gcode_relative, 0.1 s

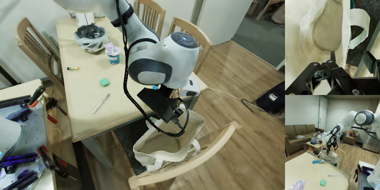R 590 -195 78, -2 3 -100, -23 97 3, 52. Camera 361 -421 590, 31 55 -78, 87 -49 0

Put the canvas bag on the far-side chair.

G91 G1 X0.2 Y0.1 Z-0.8 A0.0 B0.0 C0.0 S52.5
